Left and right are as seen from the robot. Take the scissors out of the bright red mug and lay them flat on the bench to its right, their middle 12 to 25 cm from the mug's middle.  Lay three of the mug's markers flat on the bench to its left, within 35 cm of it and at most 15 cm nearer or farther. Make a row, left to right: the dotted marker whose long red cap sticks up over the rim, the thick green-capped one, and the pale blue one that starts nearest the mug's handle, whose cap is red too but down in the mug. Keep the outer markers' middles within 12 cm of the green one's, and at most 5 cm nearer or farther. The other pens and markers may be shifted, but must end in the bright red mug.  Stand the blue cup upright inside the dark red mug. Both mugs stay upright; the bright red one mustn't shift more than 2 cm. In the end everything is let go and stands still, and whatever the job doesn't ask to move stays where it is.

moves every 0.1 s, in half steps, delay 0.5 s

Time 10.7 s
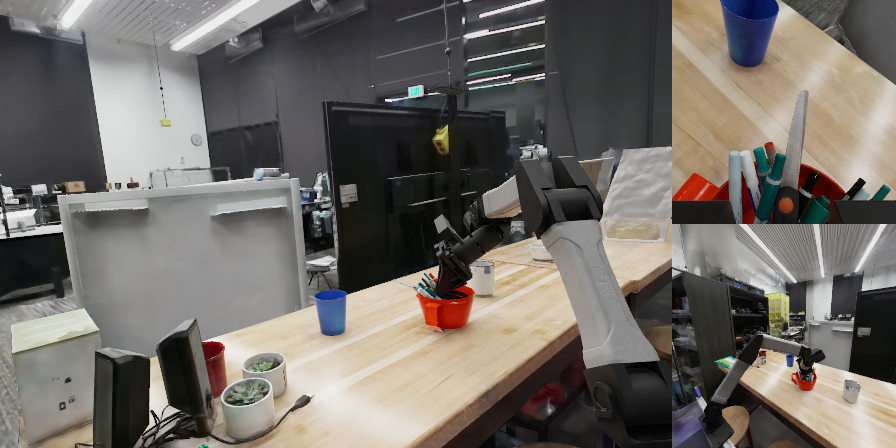C507 R556575479424560524514480597016

R547450496485514500490
R575486492475526499490
R596514494470538498490
R586530493472534498490
R584532496474536497490
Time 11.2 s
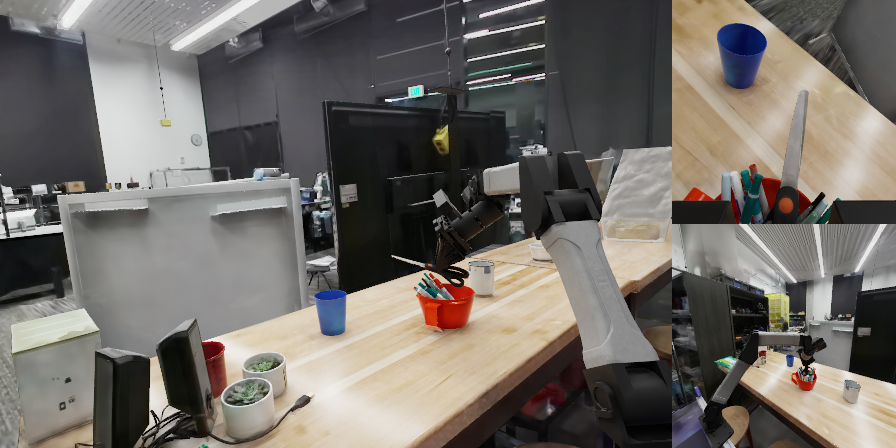C507 R556556482424559528515473595016

R582526496477536499490
R573522499479534498490
R579524499479536498490
R589526503479540498490
R575522505483534499490
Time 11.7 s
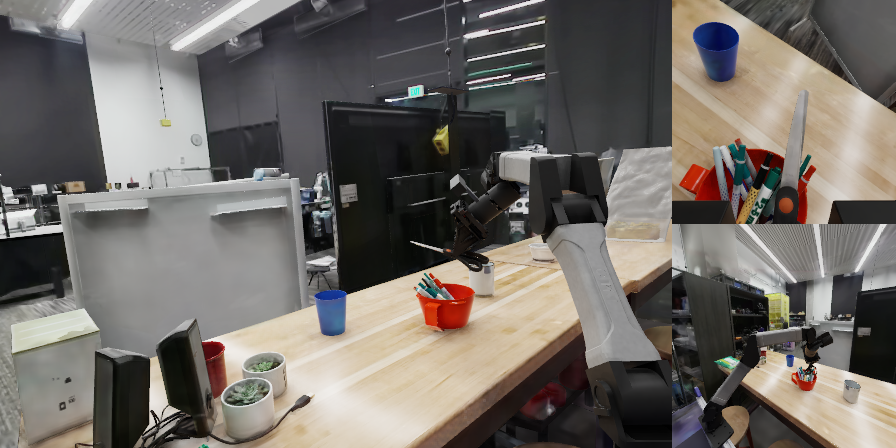C507 R571552481430563535532483593016

R574534509480538497490
R571546514480544497490
R565566520478548496490
R558584526478552496490
R546596528480552496490
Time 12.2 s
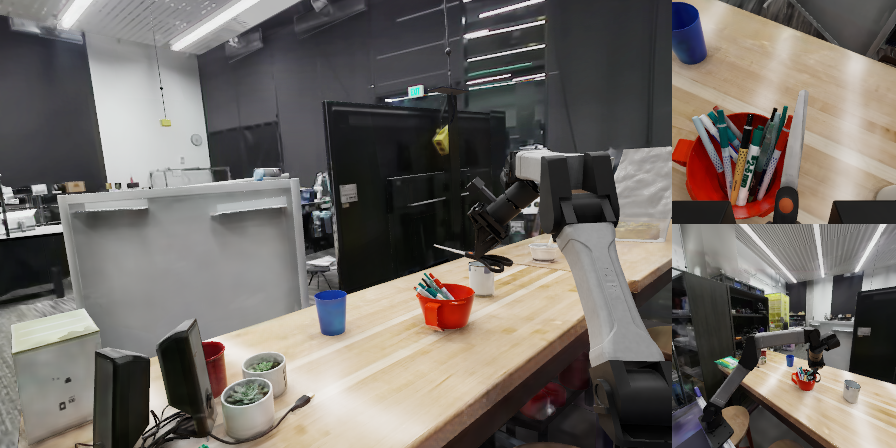C507 R585555481440568542551492586016

R533600534482552495490
R525580534488544495490
R520570538494540493490
R513568538494536493490
R509566531494532495490
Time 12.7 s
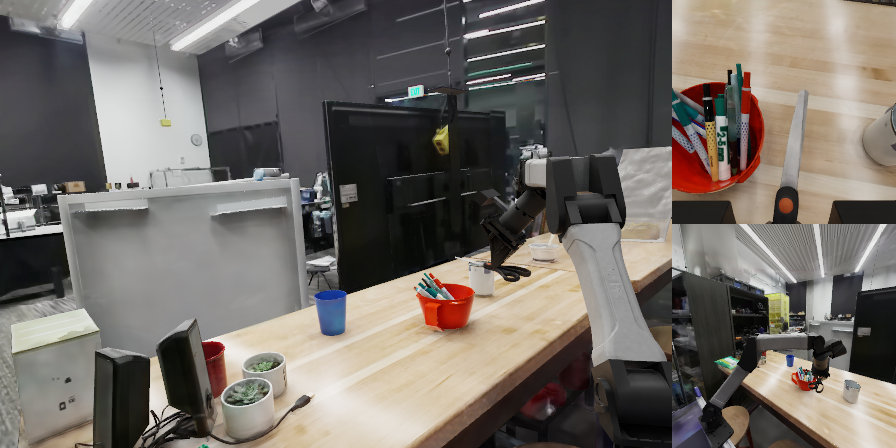C507 R594566481452576545571503570016

R509564524495522497490
R510560518498514499490
R511552516500508500490
R508542514
R508538512
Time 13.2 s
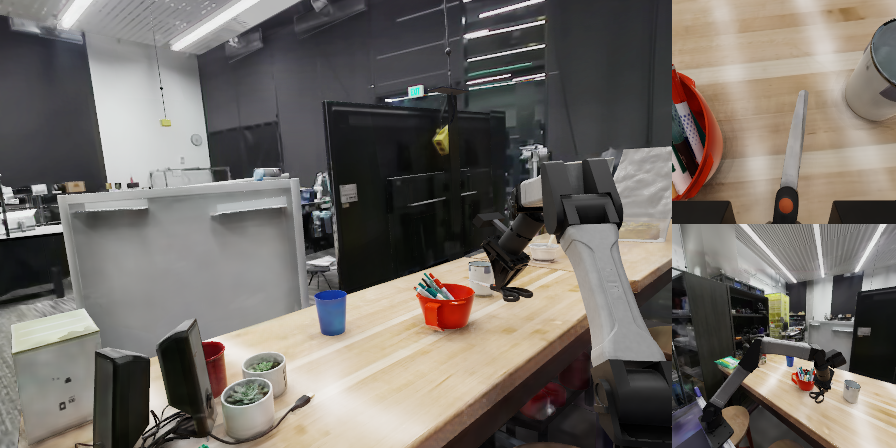C507 R597579484466581548585505552016

R508536512
R507538508
R506540507
R506542507
R506540507
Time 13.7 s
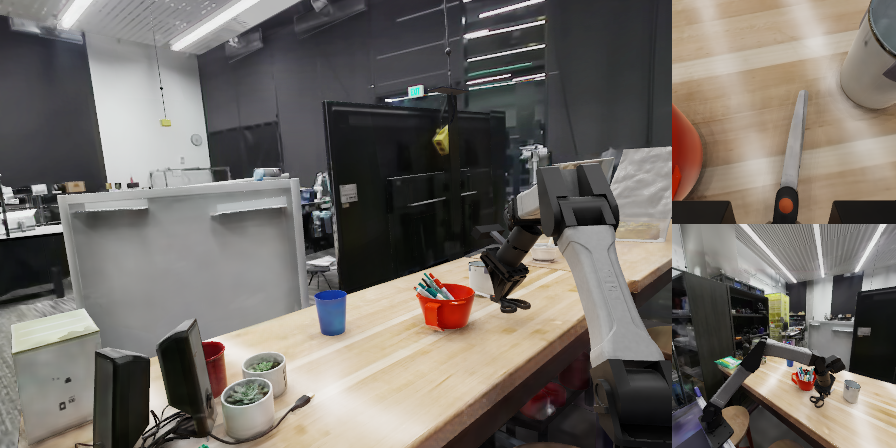C507 R597585485469582548588505548016

R506534507
R506528507
R506524507
R506522507
R506522505
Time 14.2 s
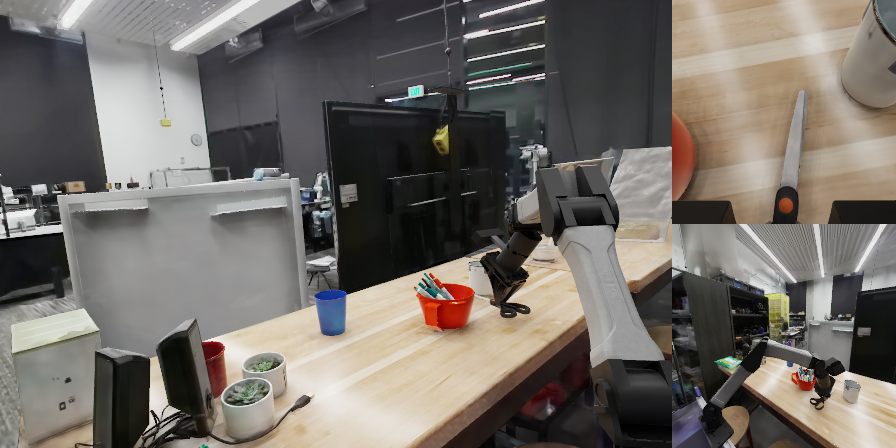C507 R597588486469582549588505548016

R506524505
R505520503
R502514501
R502504501
R501498502
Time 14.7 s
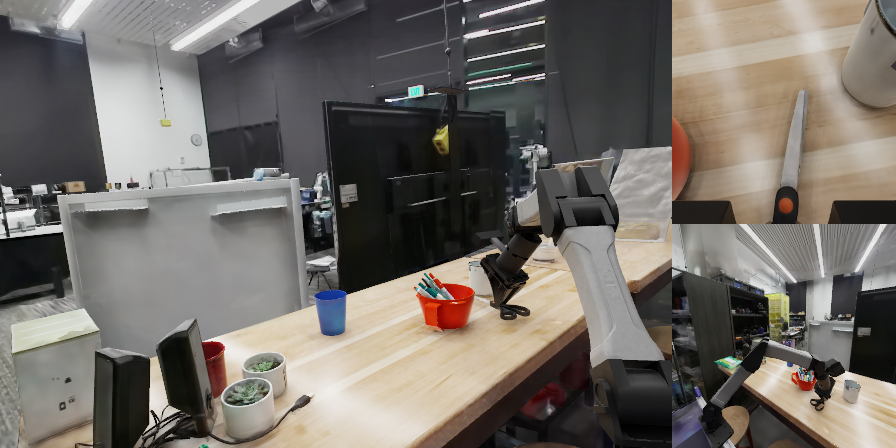C507 R597589486469581549588505548016

hold
hold
R500496500500500500514
R500494500500500500514
R500494500500500500514
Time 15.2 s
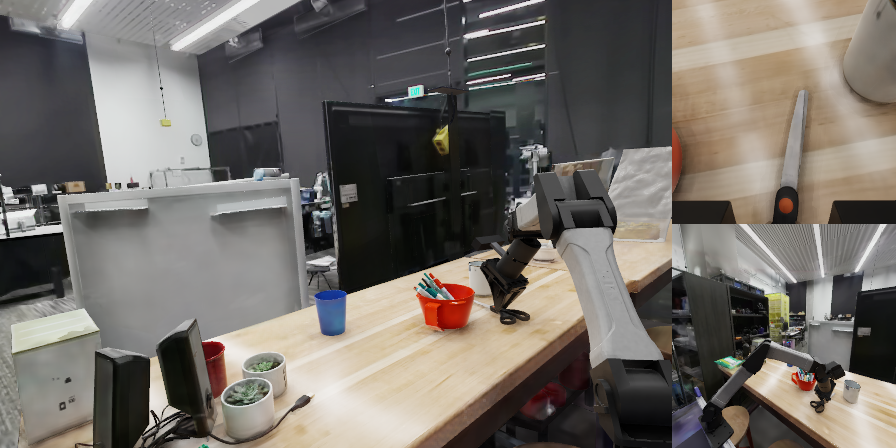C507 R598592487469582549588505547016

R500494500
R500494500
R500494500
R500494500
R500494500
R500494500
R500494500
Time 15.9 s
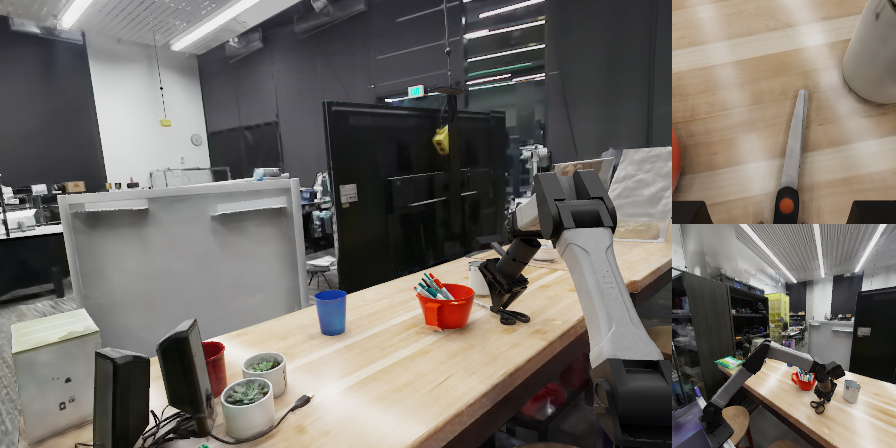C507 R598592487469582549588505547029

hold
hold
hold
hold
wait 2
R503476495
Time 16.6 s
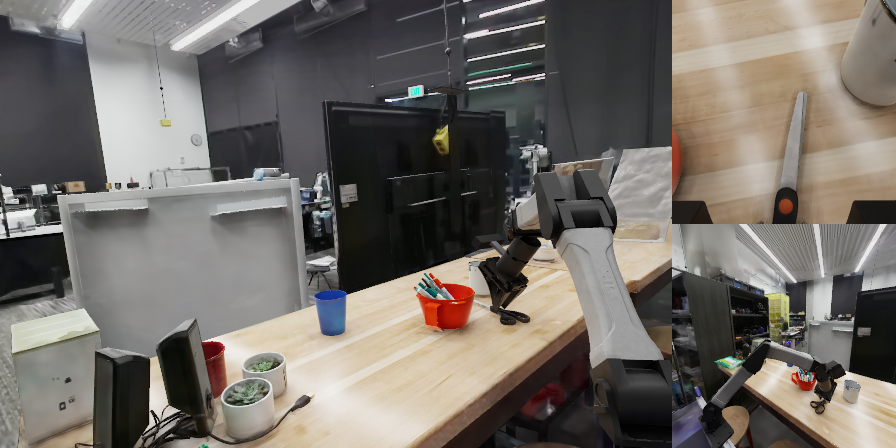C507 R598591487469582549588505547029

R503452491
R493432492507494510500
R482416495513488521500
R466406498518480532500
R455398503522474539500
R444394508525470543500
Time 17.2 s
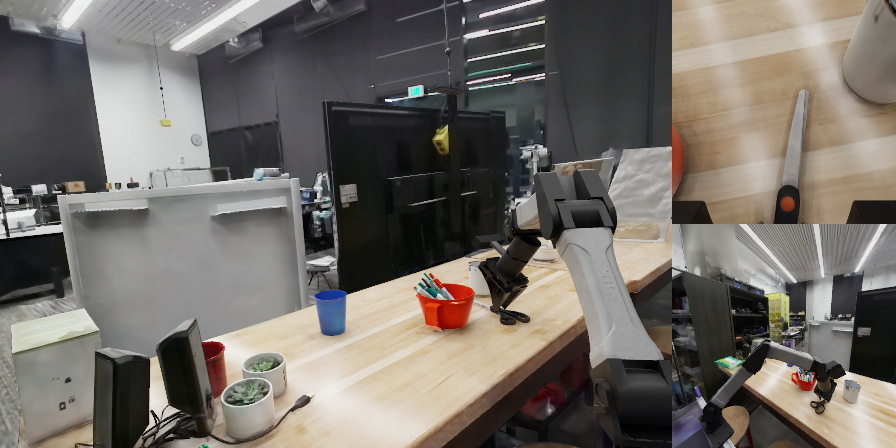C507 R597591486469582547588506547029

R435396507526468544500
R431406506524466547500
R428420503523466548500
R424436504521468548500
R424454504519468549500
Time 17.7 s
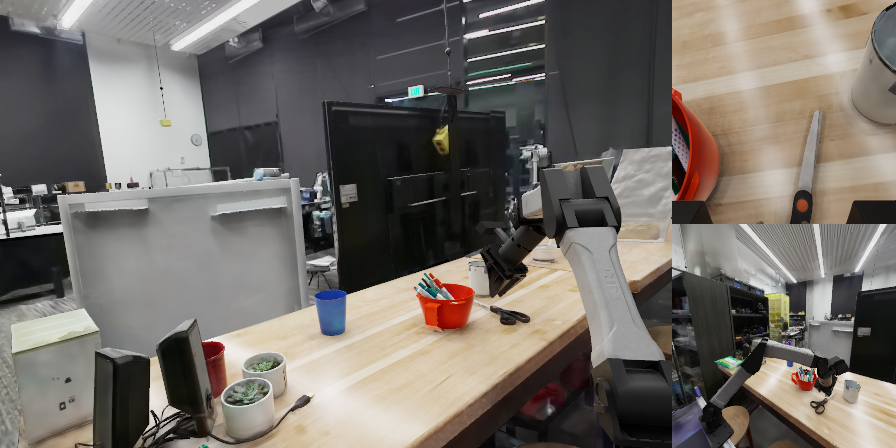C507 R593579487452573550582517554029

R442476503513476536500
R447486510513478536500
R445494512512478534500
R443498511512478532500
R454508506506482525500
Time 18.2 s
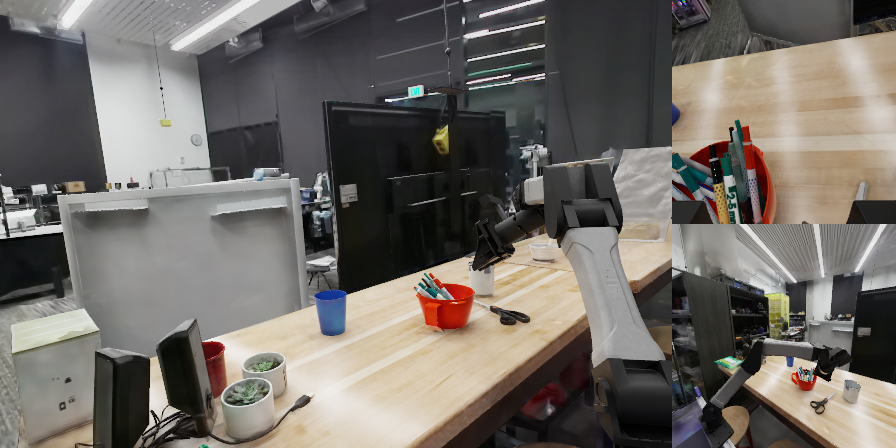C507 R582563489428549549566528570029

R462516505503488516500
R469520507501492510500
R473524506500494508500
R473526506500496506500
R473526506499496504500
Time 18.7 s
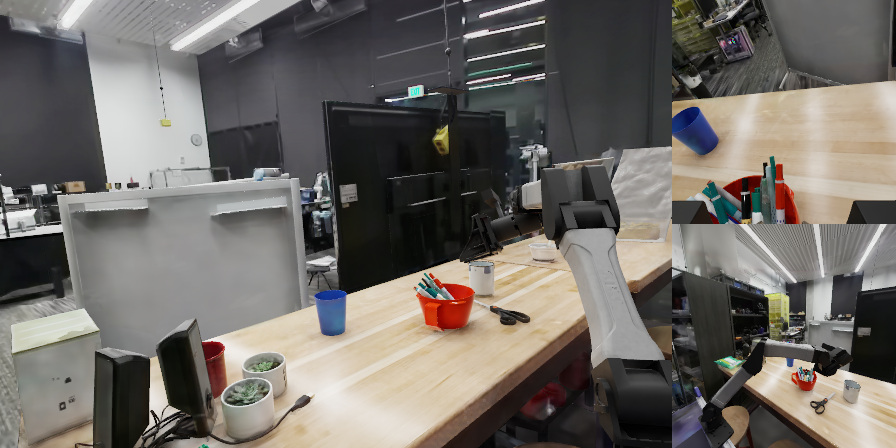C507 R574558491416532544553532579029

R475524506
R478520509
R483522505
R489522503
R494524500
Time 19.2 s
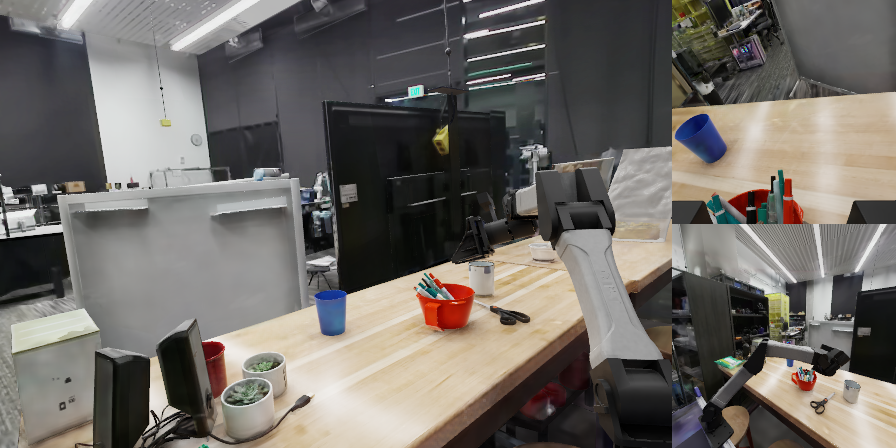C507 R570560492414529542550534580029

R496522499
R496522499
R496524499
R496520499
R496514501
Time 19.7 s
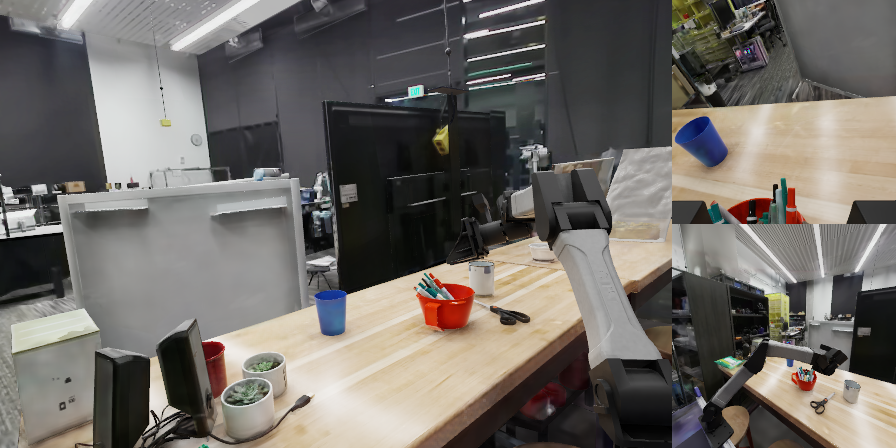C507 R568560493413528542549533581029

R496508501
R498504501
hold
hold
hold
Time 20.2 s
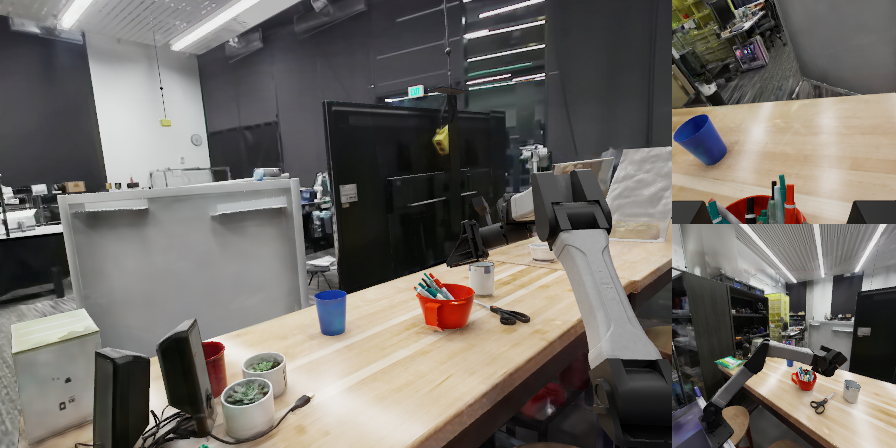C507 R567562493413528541549534580029

R488510508499498502490
R475520516499498502490
R475518516
R474516516500498500507
R480510516
R488504516
R492504515
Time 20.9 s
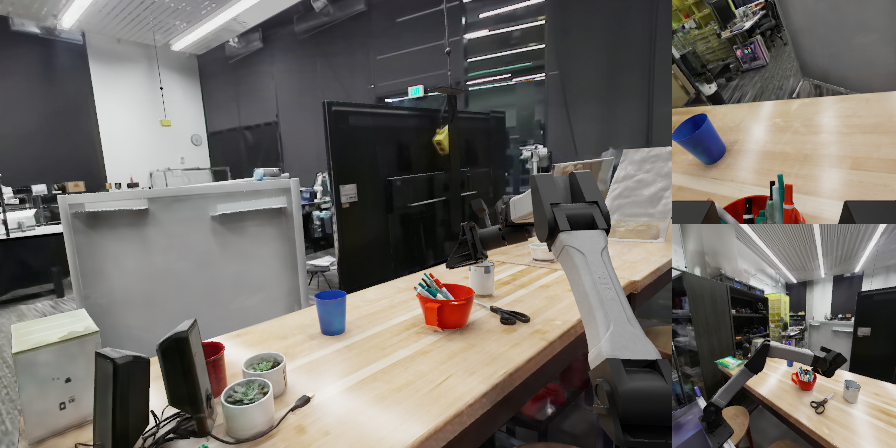C507 R566564494413528541549534580012

R493506512
R493510511
R492514507
R490514507
R490514507
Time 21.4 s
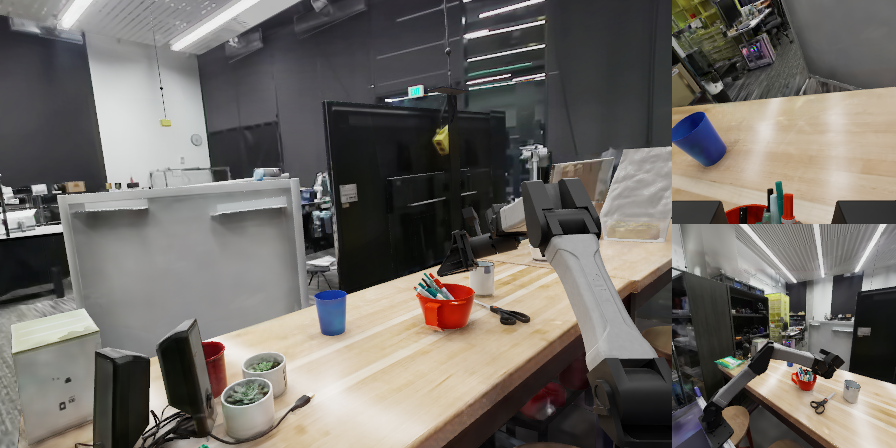C507 R561568495412527538546536581020

R493510506
R498506507
R502502506
R504500507
R504500505
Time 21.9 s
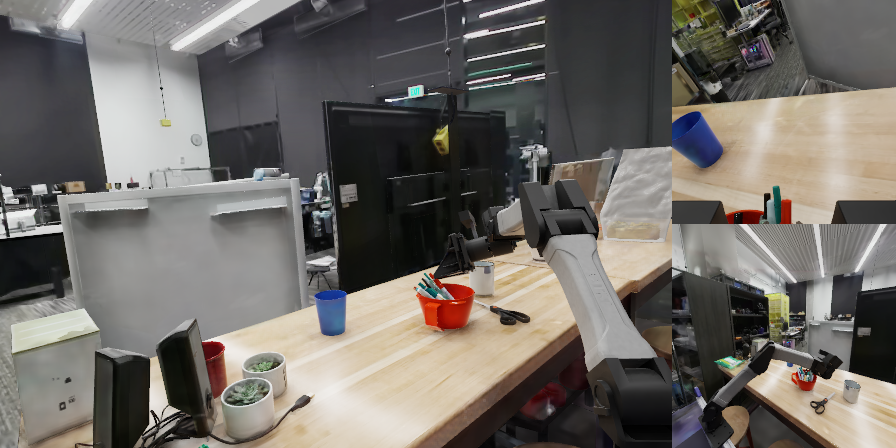C507 R559570496412527539546535581020

R504502505
R503500503
hold
hold
hold
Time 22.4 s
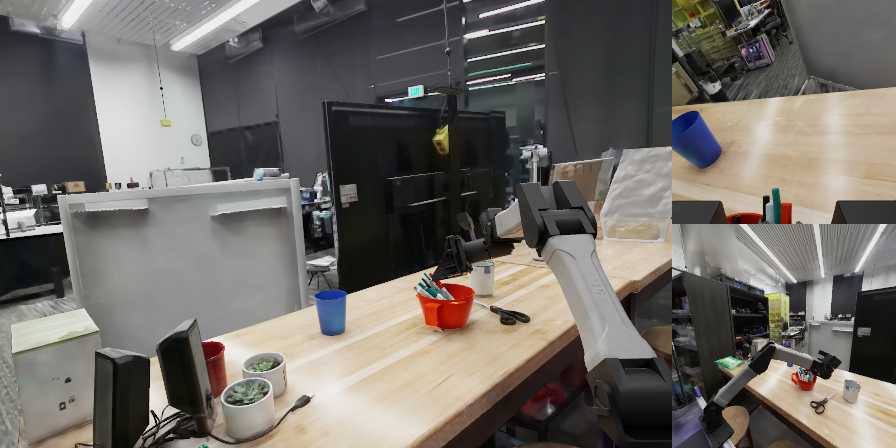C507 R558571496412527539547535581020

hold
R500498500500498500480
R500498500500498500480
R500498500500500500491
R500498500500500500491
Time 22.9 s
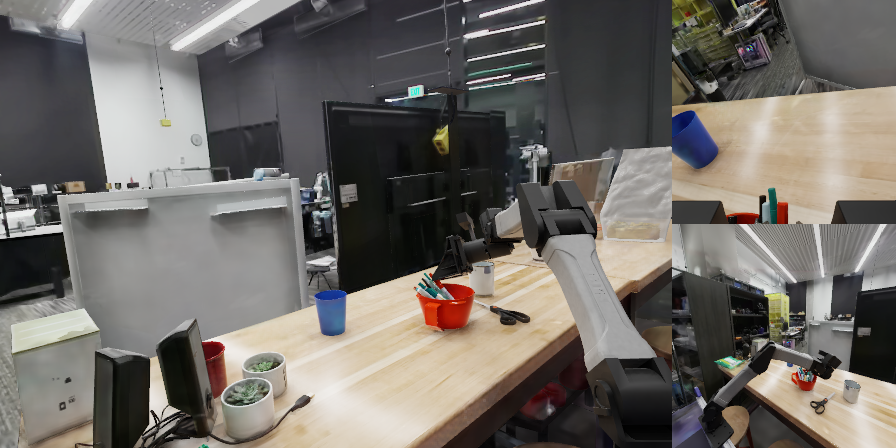C507 R558571497413528540548535581020

R500498500500500500491
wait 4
R499482502
R499464502
R497448505
R495440504
R492430502
R490422501
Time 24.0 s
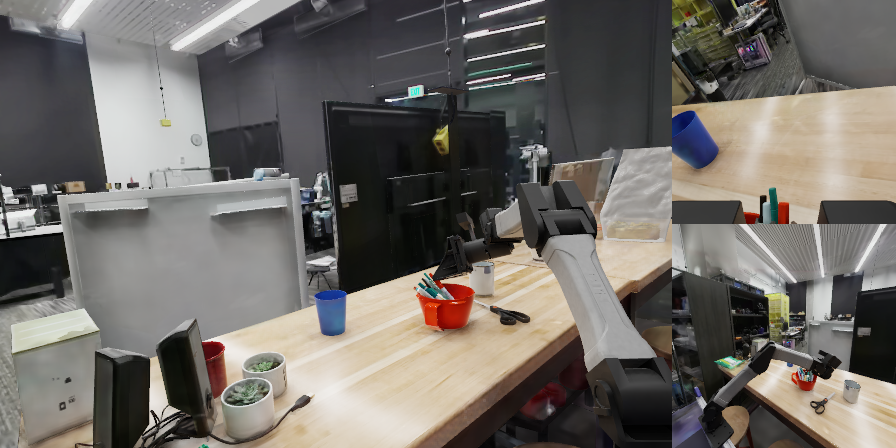C507 R558571497413528540548535581010

R486418496
R482418489492500502491
R467452460488502493491
R454482437483504486491
R450504425480506483491
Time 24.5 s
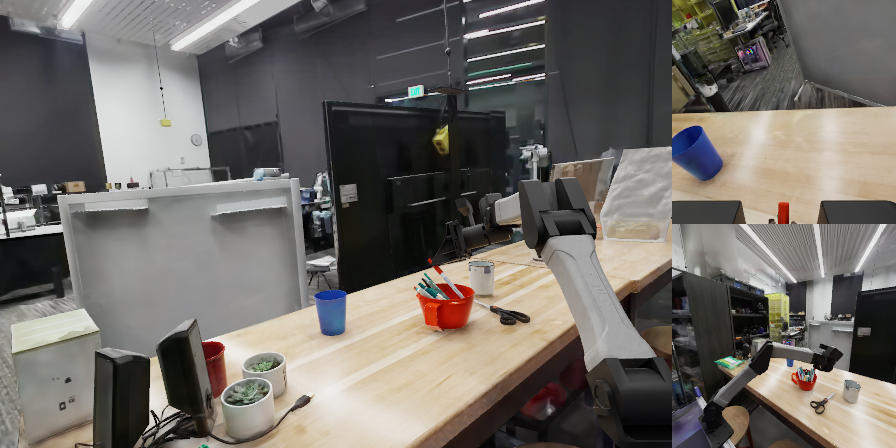C507 R558558499413527541548531582010

R447490420490506480491
R452468424502506479491
R457462425508508477491
R473460452511508482491
R472468454511508482491
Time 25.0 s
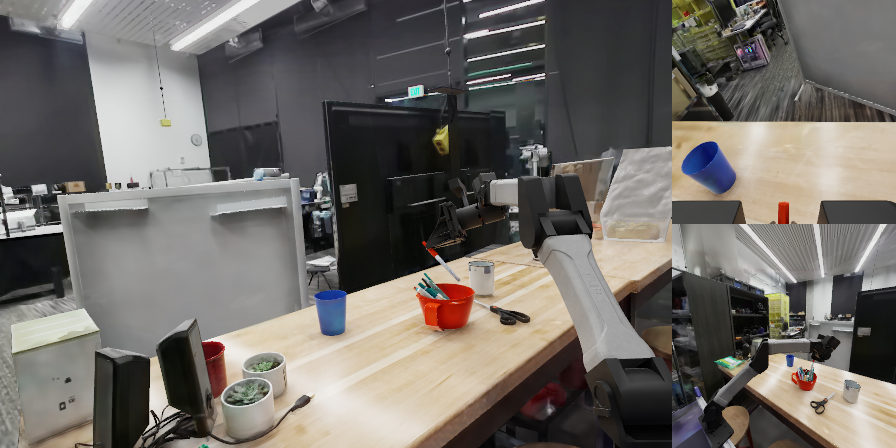C507 R552552494414534538550536579010

R469478451509508481491
R462488434504510478491
R471480450506508484491
R466474450506508486491
R469474447506510484491
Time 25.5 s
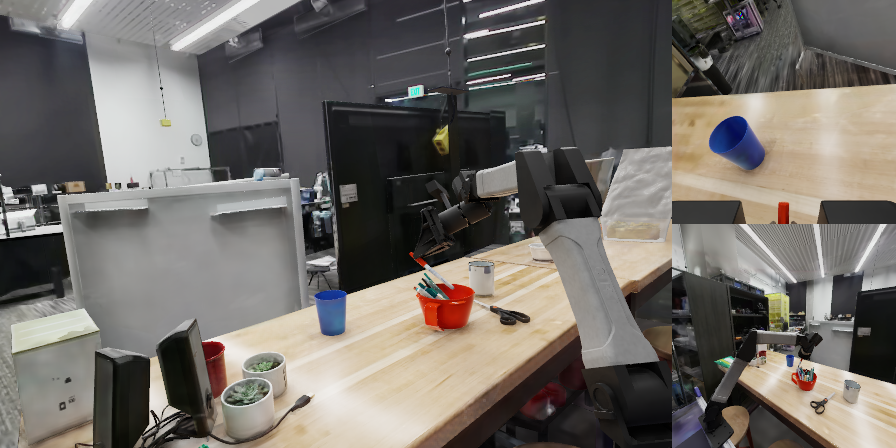C507 R542551480419546537554533577010

R467484433503512480491
R474480447504510484491
R468482443502510485491
R471488440501512483491
R469496426498514480491
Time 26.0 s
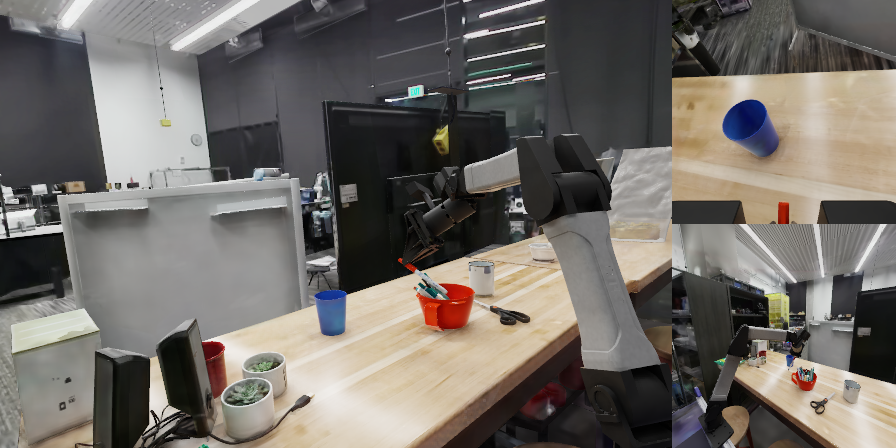C507 R534553469426556538560528575010

R478492440498510486491
R476500442497510484491
R479512444499514482491
R476528434495516476491
R481518445497512484491
